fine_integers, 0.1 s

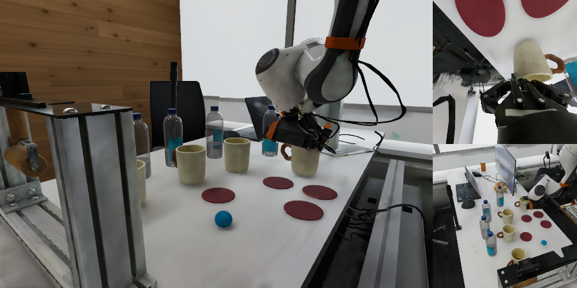R 371 -366 103, -22 -67 -71, 95 -30 -1, 11. Camera 169 416 303, 59 -77 -25, -79 -61 0
37121,-36606,10342,20625,15170,-8476,1109

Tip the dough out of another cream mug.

37242,-31763,14995,21878,16733,-7435,0
